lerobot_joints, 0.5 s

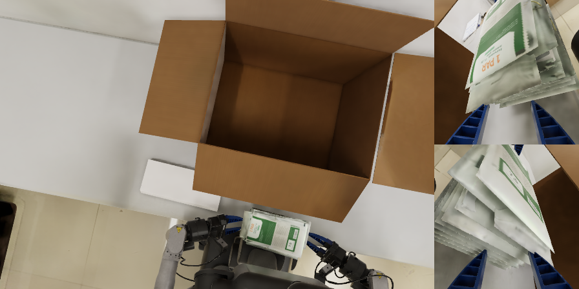R joints 35 -38 1 -105 58 -63 -81, 155 -158 119, 36 89 -29, 65 -1 76, 49. L joints 34 34 3 -112 -71 -68 58, 157 138 122, 26 -90 -35, -78 2 -62, 49. Camera 371 249 1450, 8 3 -100, 19 -98 -2
{"right_j1.pos": 35.4, "right_j2.pos": -38.2, "right_j3.pos": 0.9, "right_j4.pos": -105.1, "right_j5.pos": 58.3, "right_j6.pos": -63.3, "right_j7.pos": -81.3, "right_grip.pos": 48, "left_j1.pos": 33.5, "left_j2.pos": 33.8, "left_j3.pos": 2.9, "left_j4.pos": -112.0, "left_j5.pos": -71.4, "left_j6.pos": -68.2, "left_j7.pos": 58.4, "left_grip.pos": 48}

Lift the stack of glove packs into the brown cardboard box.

{"right_j1.pos": 35.9, "right_j2.pos": -38.1, "right_j3.pos": 1.6, "right_j4.pos": -106.2, "right_j5.pos": 58.1, "right_j6.pos": -64.5, "right_j7.pos": -81.2, "right_grip.pos": 49, "left_j1.pos": 33.9, "left_j2.pos": 33.7, "left_j3.pos": 2.4, "left_j4.pos": -112.7, "left_j5.pos": -70.5, "left_j6.pos": -69.1, "left_j7.pos": 58.6, "left_grip.pos": 49}
